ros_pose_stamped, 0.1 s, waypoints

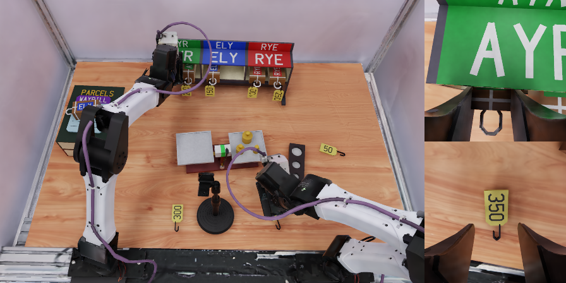R 154 -156 55, 40 10 -91, 26 -96 1, 52. L 588 170 130, 88 3 -48, 2 -100 -3, 37. Camera -164 16 965, 50 1 -86, 2 -100 0
right_pose: {position: {x: 0.1544, y: -0.1562, z: 0.0552}, orientation: {x: -0.969, y: -0.131, z: -0.208, w: 0.023}}
right_gripper: {position: 0.0522}
left_pose: {position: {x: 0.5882, y: 0.1700, z: 0.1295}, orientation: {x: -0.859, y: -0.002, z: -0.512, w: 0.016}}
left_gripper: {position: 0.0367}

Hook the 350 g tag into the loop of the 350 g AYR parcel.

right_pose: {position: {x: 0.1593, y: -0.1531, z: 0.0458}, orientation: {x: -0.969, y: -0.131, z: -0.210, w: 0.023}}
right_gripper: {position: 0.0530}
left_pose: {position: {x: 0.5860, y: 0.1698, z: 0.1276}, orientation: {x: -0.863, y: 0.001, z: -0.505, w: 0.015}}
left_gripper: {position: 0.0233}
